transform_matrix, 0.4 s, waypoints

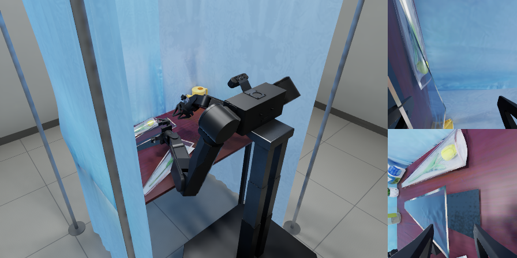R 579 -14 119, 50 56 -66, -5 -74 -67, 47. L 556 130 115, 100 -6 3, -3 0 100, 99. Camera -641 853 1045, 64 -52 -56, -63 -77 0
right matrix: 0.865 -0.052 0.500 0.579 -0.368 -0.742 0.561 -0.014 0.342 -0.669 -0.660 0.119; gripper: 0.047
left matrix: 0.059 -0.028 0.998 0.556 0.998 0.001 -0.059 0.130 0.001 1.000 0.028 0.115; gripper: 0.099

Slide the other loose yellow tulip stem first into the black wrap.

right matrix: 0.860 -0.052 0.507 0.591 -0.374 -0.741 0.557 -0.019 0.347 -0.669 -0.657 0.126; gripper: 0.048
left matrix: 0.059 -0.027 0.998 0.556 0.998 0.001 -0.059 0.130 0.001 1.000 0.027 0.115
